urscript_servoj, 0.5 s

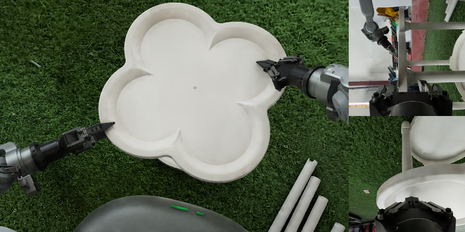R joints -9 46 -37 86 -134 29 25, 581 -51 317, 37 64 -67, -86 50 0, 0. L joints 91 -27 -5 -87 64 -17 -57, 317 244 301, 67 -75 -1, -1 1 -100, 42. Camera 120 20 1244, 27 9 -96, 31 -95 0
servoj([-0.1572, 0.7950, -0.6398, 1.4950, -2.3387, 0.4978, 0.4389]) # right
rq_move(255) # right
servoj([1.5874, -0.4775, -0.0825, -1.5256, 1.1181, -0.2940, -0.9984]) # left
rq_move(145) # left

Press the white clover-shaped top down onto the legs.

servoj([-0.0740, 0.5367, -0.6420, 1.6585, -2.2915, 0.4764, 0.6185]) # right
servoj([1.6862, -0.3956, -0.1107, -1.4650, 1.0994, -0.3049, -1.1525]) # left
rq_move(137) # left
